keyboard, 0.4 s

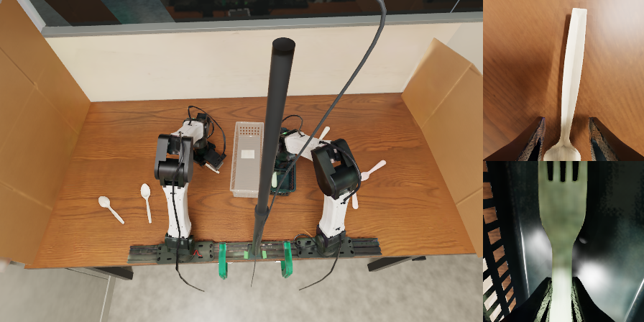R 129 959 514, -13 99 0, 99 13 -8, 16. L -171 966 572, -1 100 -1, -54 -1 -84, 37. Camera 985, -1 86 51, 100 1 0

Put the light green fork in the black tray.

R> a1 s1 x16 L> s1 x1
